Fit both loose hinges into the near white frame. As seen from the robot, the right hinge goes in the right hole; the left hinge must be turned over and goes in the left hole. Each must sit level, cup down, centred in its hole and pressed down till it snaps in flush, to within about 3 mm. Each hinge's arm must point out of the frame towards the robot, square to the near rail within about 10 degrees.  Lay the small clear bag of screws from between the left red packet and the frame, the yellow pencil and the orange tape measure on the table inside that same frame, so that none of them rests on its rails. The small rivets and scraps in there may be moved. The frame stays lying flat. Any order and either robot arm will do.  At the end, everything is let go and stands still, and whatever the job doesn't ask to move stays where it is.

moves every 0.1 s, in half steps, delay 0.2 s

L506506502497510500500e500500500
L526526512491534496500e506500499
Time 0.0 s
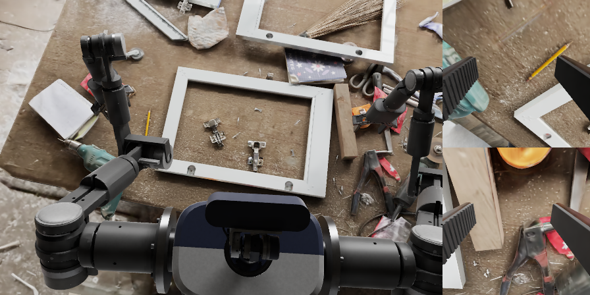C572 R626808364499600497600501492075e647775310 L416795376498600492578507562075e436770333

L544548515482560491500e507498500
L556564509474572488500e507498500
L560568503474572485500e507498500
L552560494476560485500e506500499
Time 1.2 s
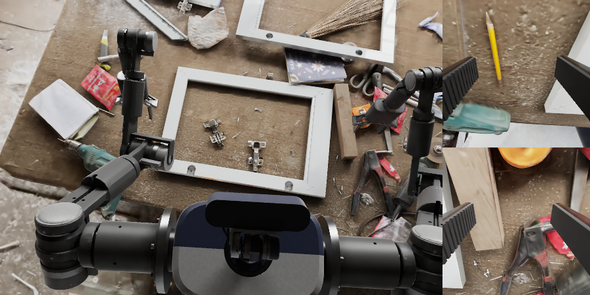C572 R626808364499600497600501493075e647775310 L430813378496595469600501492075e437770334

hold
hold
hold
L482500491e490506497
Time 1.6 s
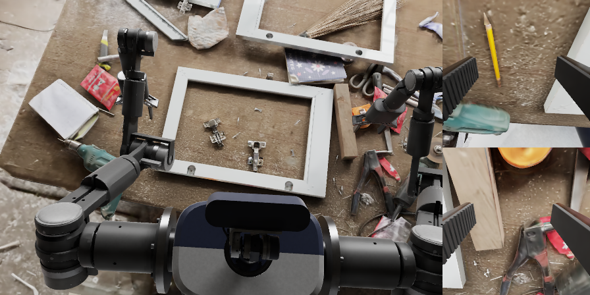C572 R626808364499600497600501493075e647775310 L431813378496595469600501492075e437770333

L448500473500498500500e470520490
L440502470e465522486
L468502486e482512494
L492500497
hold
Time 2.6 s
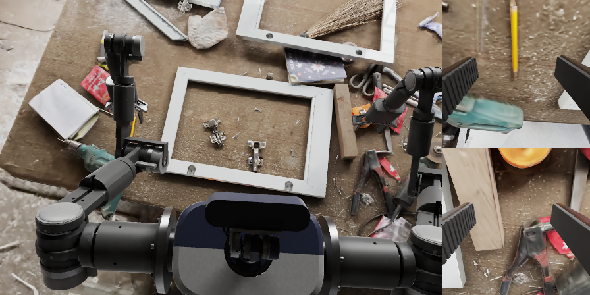C572 R626808364499600497600501493075e647775310 L422813374497595470600501493069e433773332

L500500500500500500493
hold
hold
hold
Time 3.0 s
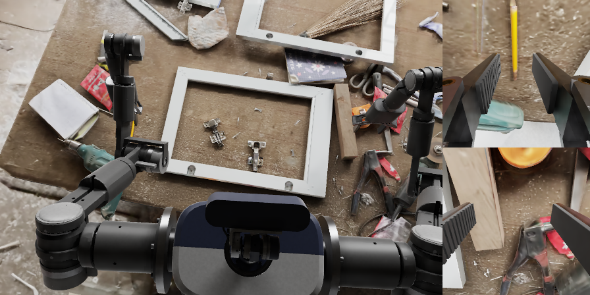C572 R626808364499600497600501493075e647775310 L422813374497595470600501493035e433773331

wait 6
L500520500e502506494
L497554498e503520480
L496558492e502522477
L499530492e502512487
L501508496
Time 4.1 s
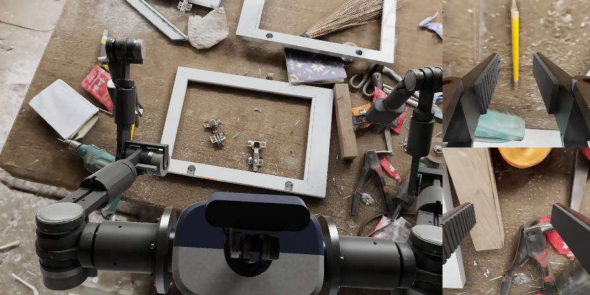C572 R626808364499600497600501493075e647775310 L422819374497595470600501493035e433775330

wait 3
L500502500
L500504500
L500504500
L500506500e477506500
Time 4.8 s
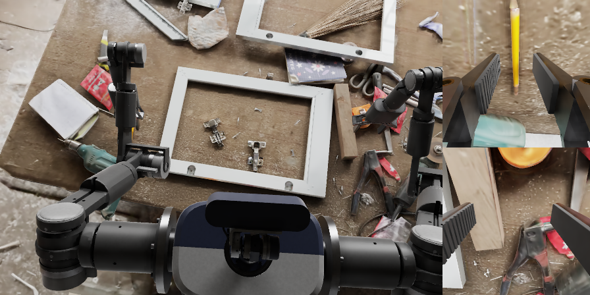C572 R626808364499600497600501493075e647775310 L422822373497595469600501493035e433777328

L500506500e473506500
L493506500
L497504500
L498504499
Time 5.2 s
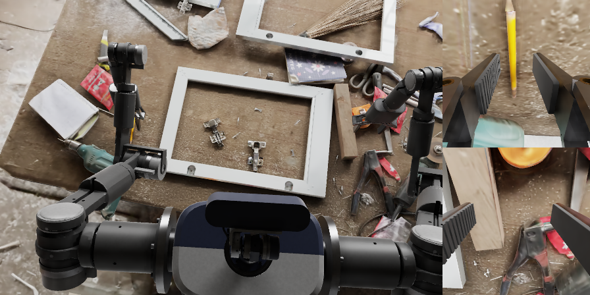C572 R626808364499600497600501493075e647775310 L422823373497595469600500493035e430778328

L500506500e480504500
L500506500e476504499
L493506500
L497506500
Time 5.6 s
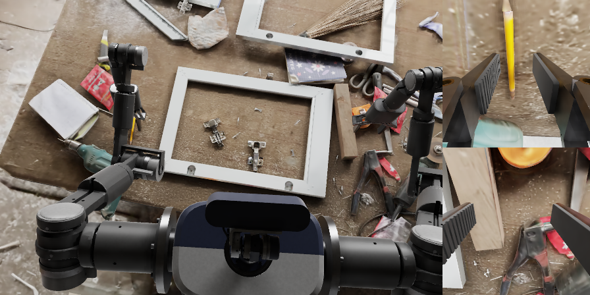C572 R626808364499600497600501493075e647775310 L423824373498595469600500493035e429778327

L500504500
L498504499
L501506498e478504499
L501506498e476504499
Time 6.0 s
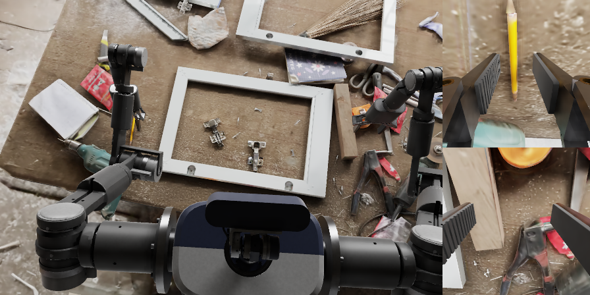C572 R626808364499600497600501493075e647775310 L422824373497595470600500493035e427779327

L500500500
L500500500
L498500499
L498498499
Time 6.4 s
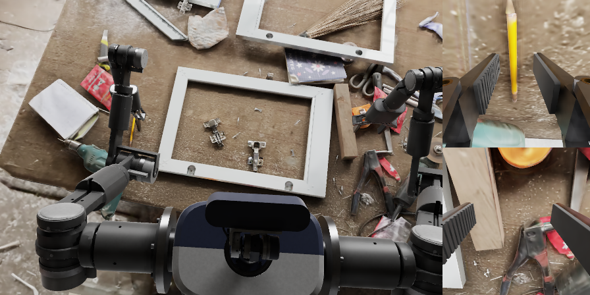C572 R626808364499600497600501493075e647775310 L422825373497595470600501493036e424779327

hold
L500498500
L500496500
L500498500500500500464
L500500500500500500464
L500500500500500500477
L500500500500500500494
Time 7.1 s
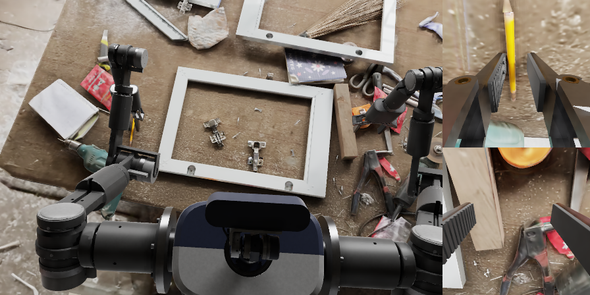C572 R626808364499600497600501493075e647775310 L423824373497595470600500492015e424779327

L500500500500500500494
L500500500500500500494
L500474500
L500450500
L502426504e491474528
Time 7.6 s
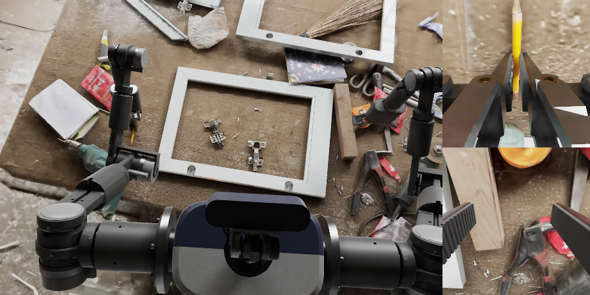C572 R626808364499600497600501493075e647775310 L423823373497595469600500492007e424778328

L502412504e491466536
L495446506
L500486507
hold
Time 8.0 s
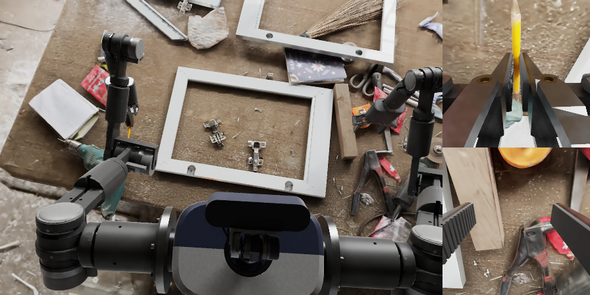C572 R626808364499600497600501493075e647775310 L423809373497595469600500493006e424774333

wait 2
L503500502e500500500
L512500511503498500494e500498503
L523500522504496501494e504494505
L536502529506496502494e506490509
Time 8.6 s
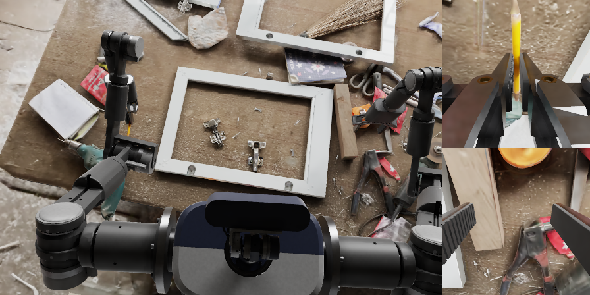C572 R626808364499600497600501493075e647775310 L423808374498595470600500493006e424773334

L548502536507496500494e506486512
L559502542508492499494e508482516
L570502547510490500494e510480517
L581502546508490499494e511476518
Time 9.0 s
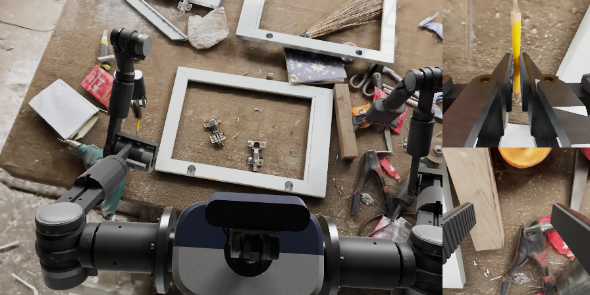C572 R626808364499600497600501493075e647775310 L431809381498597474600501499006e424771336

L590502543507486498494e512474521
L596502539507484498494e514472521
L600500533507482498494e514470521
L608500526505480496494e514468521
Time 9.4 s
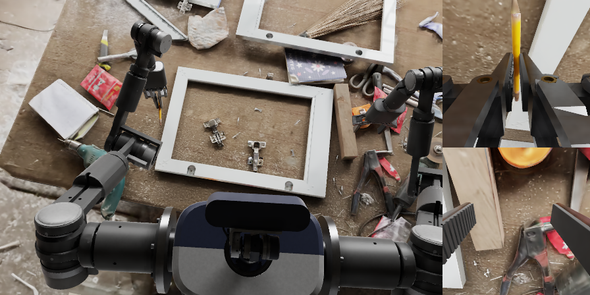C572 R626808364499600497600501493075e647775310 L450810390502598481599500510006e427766340

L607502518501478496494e516466522
L605504514499474494494e517466520
L602504507498472496494e518466519
L597506500497472498494e517466518
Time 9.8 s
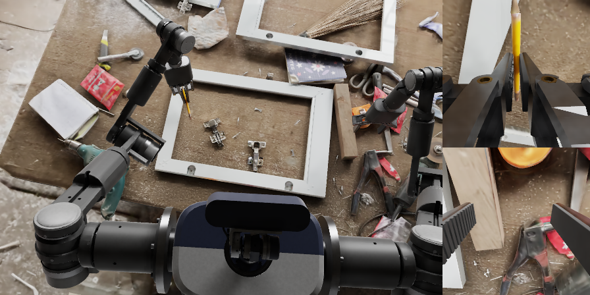C572 R626808364499600497600501493075e647775310 L473811395509598484596496528006e430759344

L591506496495472496494e517466518
L582506494494470498494e515468516
L575508494493468500494e516466515
L567508490493470500494e516470512
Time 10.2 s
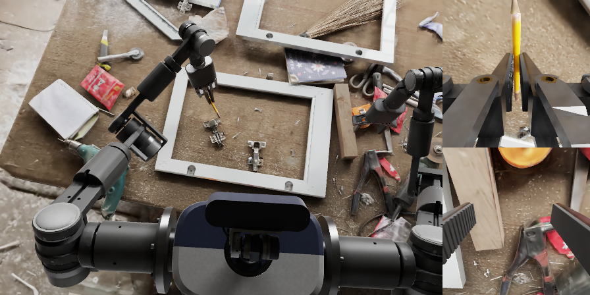C572 R626808364499600497600501493075e647775310 L495813395516597484586494551006e433752348

L559508492493472500494e514472511
L551508496493472500494e513474510
L541506496494474501494e512476507
L532504497494480501494e511480506
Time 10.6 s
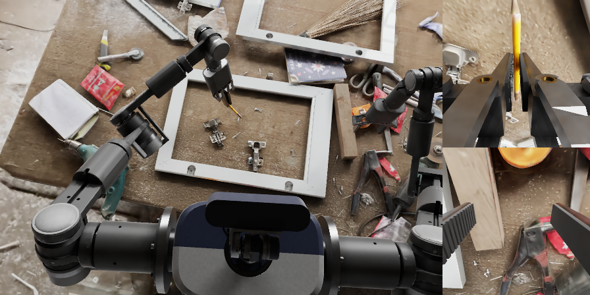C572 R626808364499600497600501493075e647775310 L509815393522596483571497570006e436746350

L526504499494484501494e511482506
L518502499497488500494e508488503
L510502500500494500494e502494501
Le502498501
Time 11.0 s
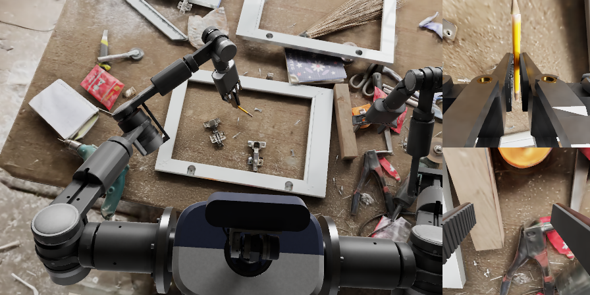C572 R626808364499600497600501493075e647775310 L516816393524595482559500581006e438743351

hold
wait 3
L500510500
L500522500
L498528499
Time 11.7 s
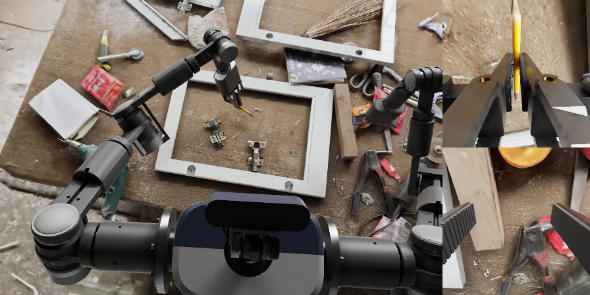C572 R626808364499600497600501493075e647775310 L517816393525595483558500582006e439742351

L500530497
L498530499
L498520499
L500508497499498502522
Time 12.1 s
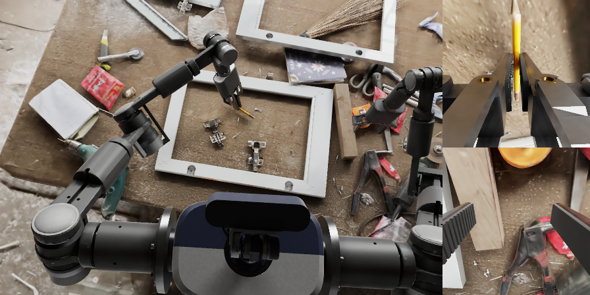C572 R626808364499600497600501493075e647775310 L517822393525595483558500582006e439744351

L500502500499500502522
L502500501500500500519
hold
hold
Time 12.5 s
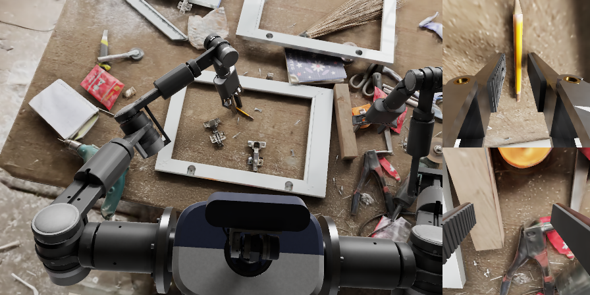C572 R626808364499600497600501493075e647775310 L517824393524595482557501582025e439745350

hold
hold
L500474500
L500450500
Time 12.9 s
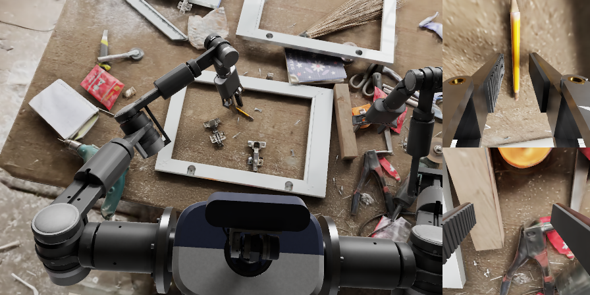C572 R626808364499600497600501493075e647775310 L517824393524595483557500582027e439744350

L500430503500500500520
L500420503500500500520
L502452504501500498513
L501486506
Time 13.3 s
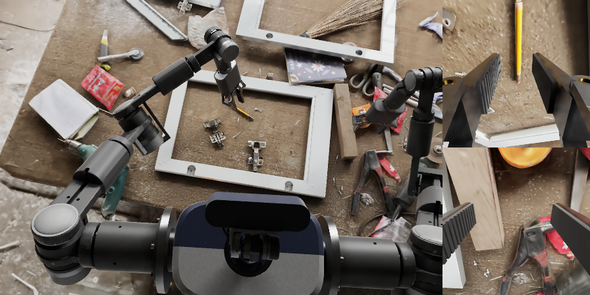C572 R626808364499600497600501493075e647775310 L517813392524595482557501582039e439741352

L499500502
hold
hold
L488500506500496503500e496504499
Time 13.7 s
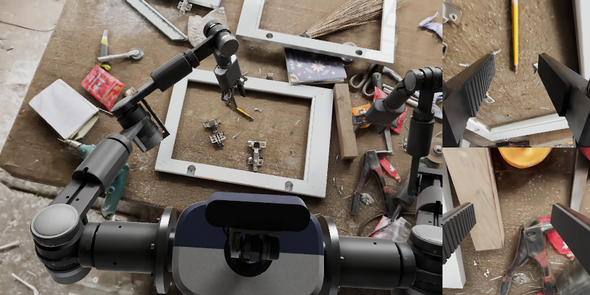C572 R626808364499600497600501493075e647775310 L518809393525595482557500582046e438739353

L456502525499482504500e481516498
L415506546500464507500e459534494
L370512563499448512500e443548490
L330516570498432516500e433556482
L294518568497420518500e427560478
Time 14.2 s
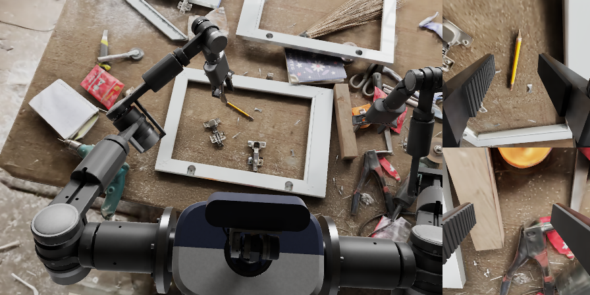C572 R626808364499600497600501493075e647775310 L504809400523597487539503592046e432744352

L266518555498414519500e423562470
L254516535500410520500e424560465
L260514510498414519500e430552463
L287510488497424518500e441540466
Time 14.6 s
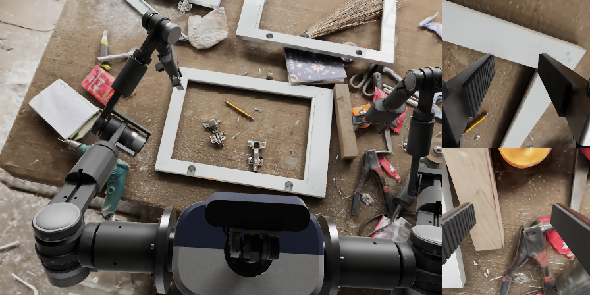C572 R626808364499600497600501493075e647775310 L458812414512599498477505597046e418756347

L333506480499440514500e455530474
L402502484501464508500e473518482
L463502492500488503500e489506494
L494502498
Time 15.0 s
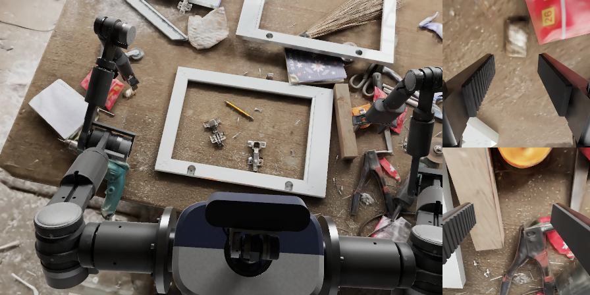C572 R626808364499600497600501493075e647775310 L418813412500600501432500573046e407764341

hold
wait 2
L507524500500508500500e501508496
L520570497500522500500e499526482
L522582491497524500500e500530477
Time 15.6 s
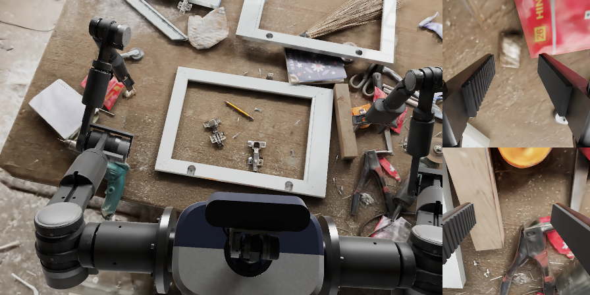C572 R626808364499600497600501493075e647775310 L415814412500600501431499572046e405765339

L510544490497512500500e500516487
L502510494
hold
hold
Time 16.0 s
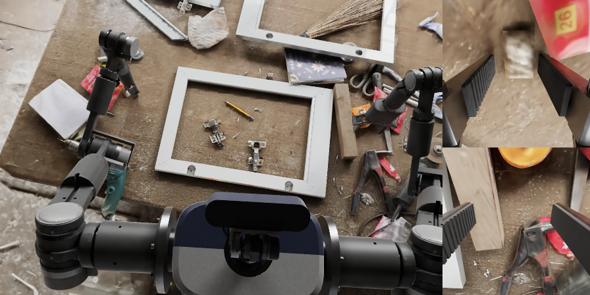C572 R626808364499600497600501493075e647775310 L418825410500600500440500580046e405769336

hold
L500502500500500500495
L500504500500500500495
L500504500
L500506500
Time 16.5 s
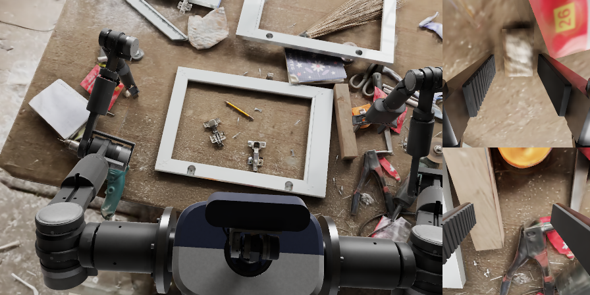C572 R626808364499600497600501493075e647775310 L418825411500600500440500580043e405769336

L500506500e518506499
L500506500e521506498
L500500500
L500500500
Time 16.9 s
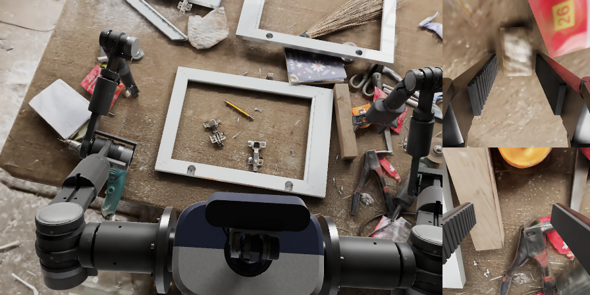C572 R626808364499600497600501493075e647775310 L418826411500600501441499581041e407770336

L500500500
L501498498
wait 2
L500498500
L500498500500500500495
L500500500500500500495
L500500500500500500494
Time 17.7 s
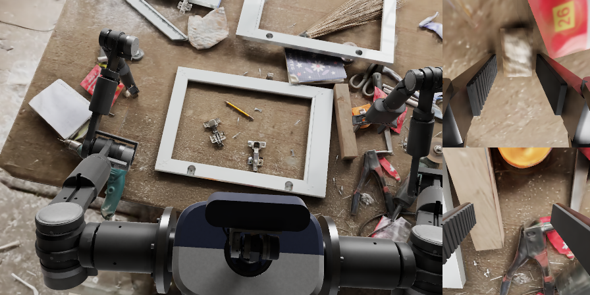C572 R626808364499600497600501493075e647775310 L418826411500600500440500580041e408770336

L500500500500500500494
L500500500500500500495
L500500500500500500494
L500500500500500500494
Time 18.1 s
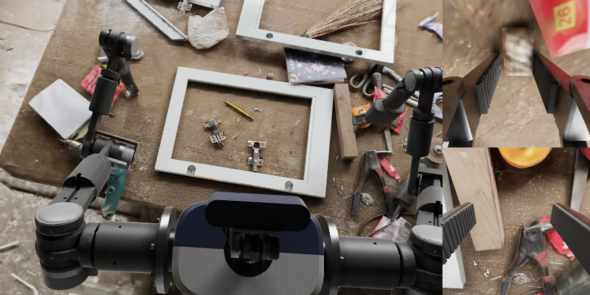C572 R626808364499600497600501493075e647775310 L418825411500600500441500580033e408770336

L500500500500500500494
L500500500500500500494
L500500500500500500495
L500500500500500500495
